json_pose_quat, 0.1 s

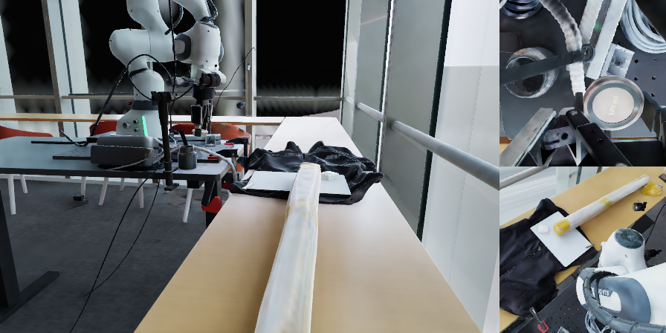R 241 -130 156, -12 -1 -99, -3 100 0, 55. Camera 634 -1240 325, -19 95 -24, 98 20 0
{"arm": {"position": [0.241, -0.130, 0.156], "rotation": [0.058, 0.015, -0.998, 0.002], "gripper": 0.055}}

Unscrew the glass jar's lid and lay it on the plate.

{"arm": {"position": [0.247, -0.094, 0.156], "rotation": [0.080, 0.082, -0.993, 0.016], "gripper": 0.030}}
